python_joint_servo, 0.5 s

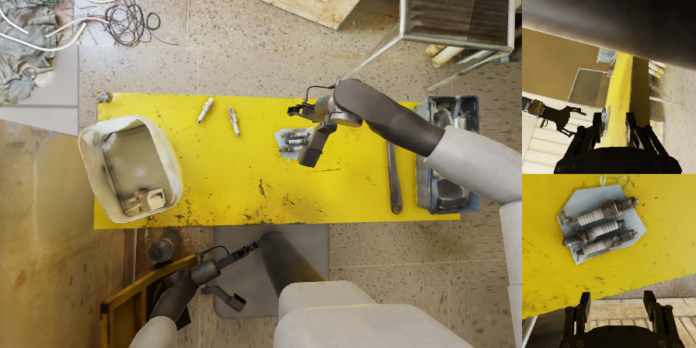R joints 70 10 -102 -63 -23 -16 59, 449 -18 87, 7 9 -99, 23 97 10, 64. L joints 22 27 38 -48 103 -23 79, 92 99 30, 46 -89 5, -19 -15 -97, 29. Camera 309 209 905, -2 -13 -99, -1 -99 13
right.servo_j([1.215, 0.176, -1.788, -1.102, -0.408, -0.288, 1.022])
right.gripper.move(0.064)
left.servo_j([0.390, 0.480, 0.670, -0.842, 1.796, -0.398, 1.388])
left.gripper.move(0.029)

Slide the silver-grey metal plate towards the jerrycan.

right.servo_j([1.217, 0.113, -1.875, -1.061, -0.534, -0.392, 0.961])
left.servo_j([0.327, 0.433, 0.709, -0.766, 1.845, -0.235, 1.369])
left.gripper.move(0.028)
